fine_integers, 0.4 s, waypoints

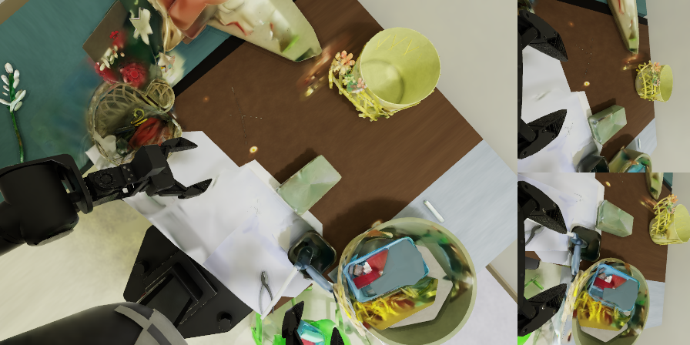R 266 -210 197, 56 14 -82, 20 -98 -3, 92. L 280 243 161, 68 -21 -70, -26 -96 4, 89. Camera 341 99 840, 4 5 -100, 77 -64 0
26612,-21037,19707,-29026,-2789,-9094,9240,28017,24291,16123,27560,-3454,11447,8882

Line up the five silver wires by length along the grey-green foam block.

26612,-21037,19707,-29026,-2789,-9094,9240,36343,30990,10588,28215,-7685,7048,1961
